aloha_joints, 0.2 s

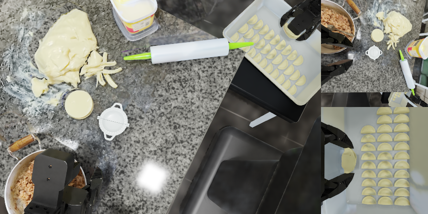R joints -22 -68 113 -45 -29 -27 9, 55 -615 -239, 2 6 -100, 95 -32 0, 70. L joints -40 48 -40 -134 -13 80 -83, 398 137 143, 11 -44 -89, -97 -23 0, 35. Camera 271 44 752, 9 -17 -98, -89 -46 0
[-0.691, 0.831, -0.705, -2.345, -0.223, 1.390, -1.451, 0.38, -0.381, -1.187, 1.971, -0.788, -0.513, -0.468, 0.152, 0.74]

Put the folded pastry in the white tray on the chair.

[-0.691, 0.831, -0.705, -2.345, -0.223, 1.390, -1.451, 0.39, -0.339, -1.127, 1.961, -0.677, -0.545, -0.514, 0.167, 0.71]
